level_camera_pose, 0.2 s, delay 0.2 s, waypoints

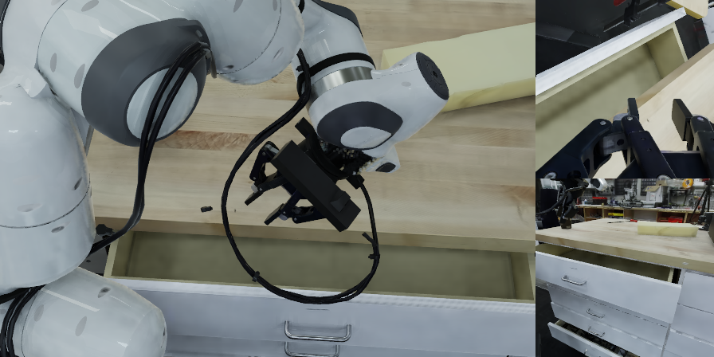R -8 1021 748, -60 80 -1, -70 -52 48, 36. Camera 1298, 0 79 62, 100 0 0
R498755437440580499430448548036

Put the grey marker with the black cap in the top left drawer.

R486744452459586471409460511036
